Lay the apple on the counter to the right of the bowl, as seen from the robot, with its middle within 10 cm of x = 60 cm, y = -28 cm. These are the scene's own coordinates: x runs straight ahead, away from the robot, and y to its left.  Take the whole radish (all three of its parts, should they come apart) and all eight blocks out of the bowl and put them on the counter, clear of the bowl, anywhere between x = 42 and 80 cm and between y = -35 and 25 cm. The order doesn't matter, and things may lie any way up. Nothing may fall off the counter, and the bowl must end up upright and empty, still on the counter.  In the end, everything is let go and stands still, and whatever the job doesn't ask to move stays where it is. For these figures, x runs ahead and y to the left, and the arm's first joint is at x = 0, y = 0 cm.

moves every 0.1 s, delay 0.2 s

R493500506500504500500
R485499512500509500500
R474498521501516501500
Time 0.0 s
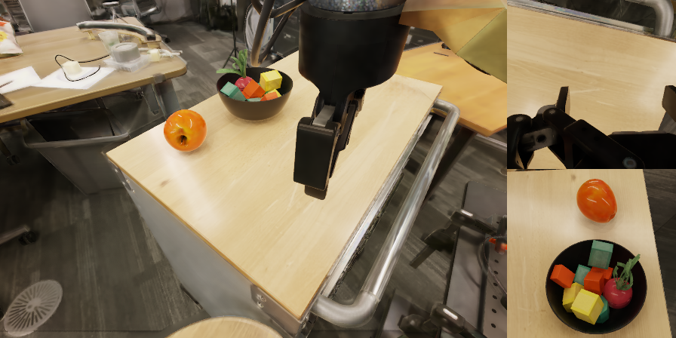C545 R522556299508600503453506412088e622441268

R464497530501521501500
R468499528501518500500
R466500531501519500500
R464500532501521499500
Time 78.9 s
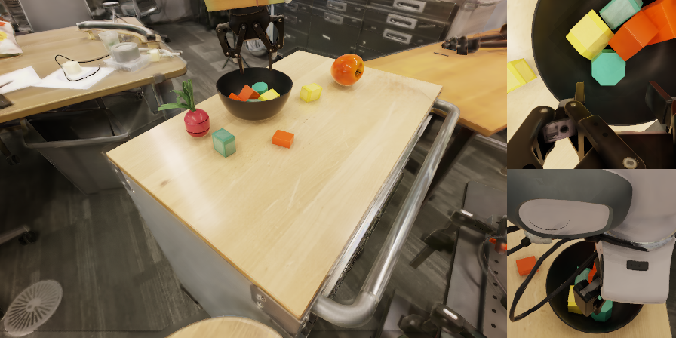C545 R502563388513599500401513504062e582474309

R501500498
R501500498
R501500498
R501500498
R501500498
R501500498
R501500498
R501500498
R501499498
R501499498
R500499499
R500499499
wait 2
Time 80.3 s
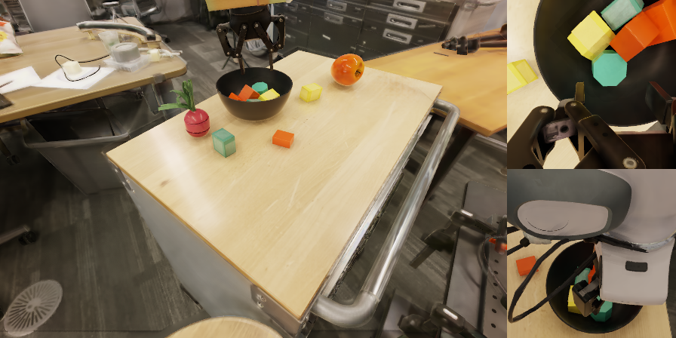C545 R502563388513599500401513504062e582474309

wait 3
R498507501
R497513502
R498519502
R498522502
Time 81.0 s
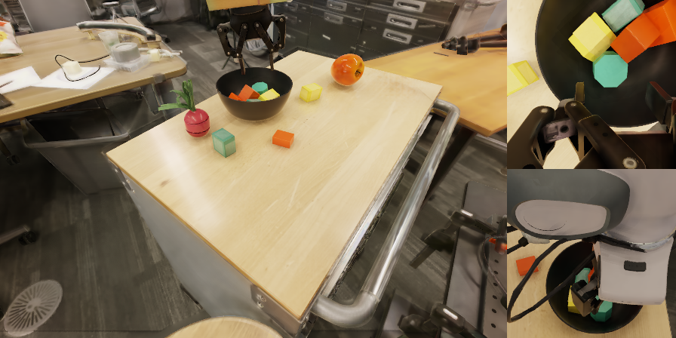C545 R503564388513599499401513504062e582474309

R498519503
R498519503
R497517503
R497516504
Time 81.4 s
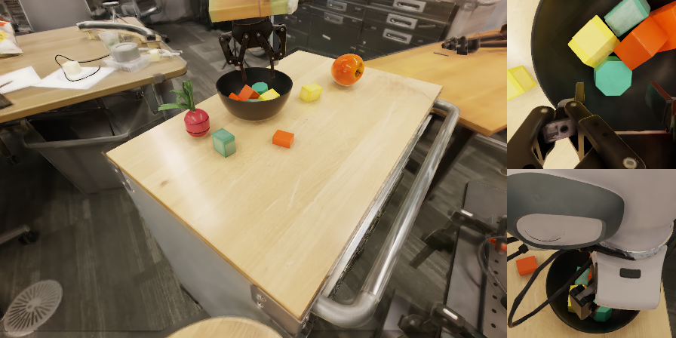C545 R503568387513599499401513504062e582474309

R497514504
R498514504
R498514503
R498514503
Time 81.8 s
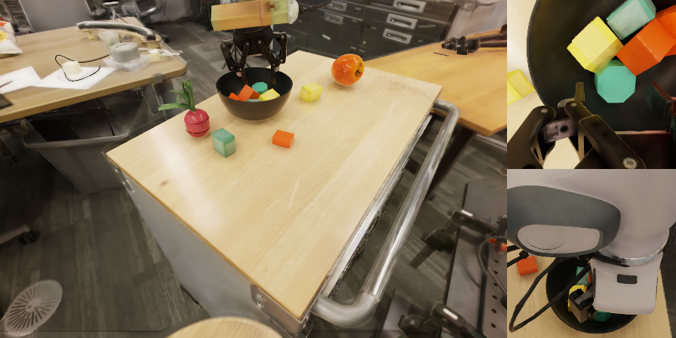C545 R504571387513599499401513504062e582474309

R498512503
R497509503
R496507504
R496505504
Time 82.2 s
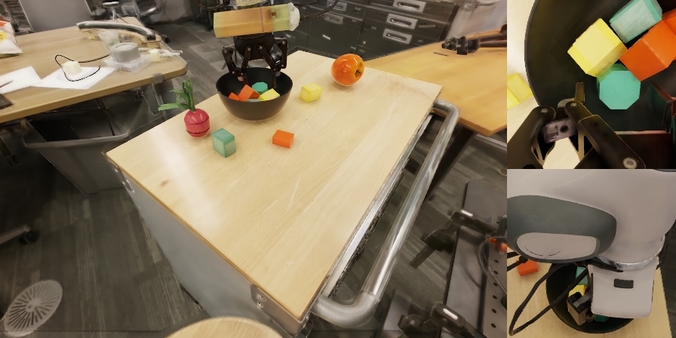C545 R504573387513599499401513504062e582474310

R496505504
R496505504
R497504503
R497502503500500500460
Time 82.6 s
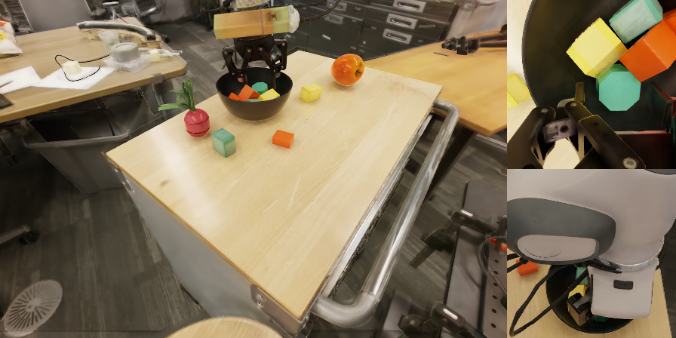C545 R504574387513599499401513504062e582474310

R497500503500500500460
R497499502500500500460
R498498501500500500460
R500499500499500500461
